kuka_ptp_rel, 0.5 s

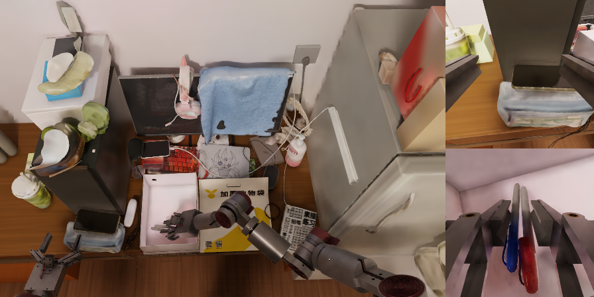R joints -52 108 65 -56 24 60 -30, 375 157 44, 18 60 -78, 96 -29 0, 23. L joints 143 106 -89 -124 73 2 -65, 321 459 185, 93 -6 -35, -8 -100 -5, 83. Camera -24 -15 1322, 49 -3 -87, -4 -100 1

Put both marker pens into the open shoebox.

R: PTP_REL {A1 -0.09, A2 0.00, A3 0.51, A4 1.25, A5 0.25, A6 -1.01, A7 -1.09}
R: GRIP(17.3)
